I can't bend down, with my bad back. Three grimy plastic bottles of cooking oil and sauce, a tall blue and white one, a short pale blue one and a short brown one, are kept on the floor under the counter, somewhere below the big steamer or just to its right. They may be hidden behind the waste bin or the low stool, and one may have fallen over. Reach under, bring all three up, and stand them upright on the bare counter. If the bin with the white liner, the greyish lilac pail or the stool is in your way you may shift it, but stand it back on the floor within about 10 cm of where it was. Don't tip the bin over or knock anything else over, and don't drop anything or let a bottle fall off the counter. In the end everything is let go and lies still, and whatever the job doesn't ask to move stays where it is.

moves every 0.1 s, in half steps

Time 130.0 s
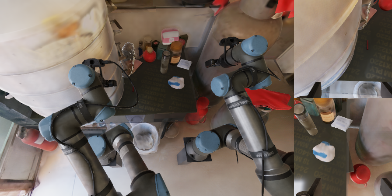C561 R596670395497588547600501504087 L445666363495587549600502506087

L511488494
L521474488
L542446471
L554428459
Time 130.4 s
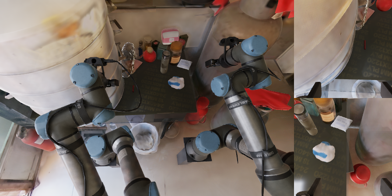C561 R596670395497588547600501504087 L448662361495587549600502506087

L563414445504500501500
L558414442506500501500
L551414434508500500500
L545414433508500500500
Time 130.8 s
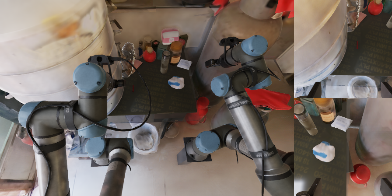C561 R596670395497588547600501504087 L460644348495585552600502506087

L532416427512500500500
L522418427514500501500
L506422428518500499500
L495422432518500499500
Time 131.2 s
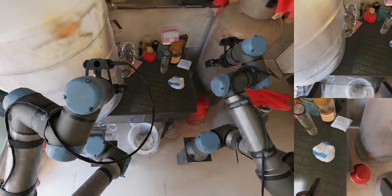C561 R596670395497588547600501504087 L463629335494580560600502507087

L477424437522500500500
L468424441524500501500
L456428453526500501500
L450428462524500501500
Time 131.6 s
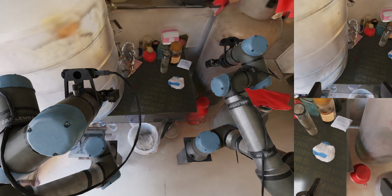C561 R596670395497588547600501504087 L457616324494570572600502507087

L452442475520500500500
L461452482516500501500
L479476494510500500500
L492488499
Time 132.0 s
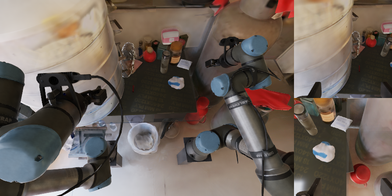C561 R596670395497588547600501504087 L450608322494563578600501507087

hold
hold
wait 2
R495504503
R480514508498498502500
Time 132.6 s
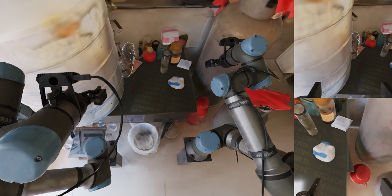C561 R595670395497588547600501504087 L450608322494562578600501507087

R458532517
R433550522493496503500
R408566525494496501500
R388580524491494502500
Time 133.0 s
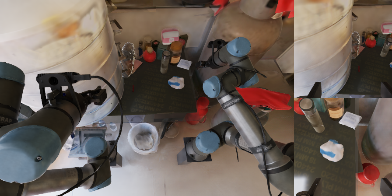C561 R582679399495590544600503506087 L450608322494562578600501507087

R367594515492494500500
R353608503490494500500
R340618486490492498500
R335626467490492498500
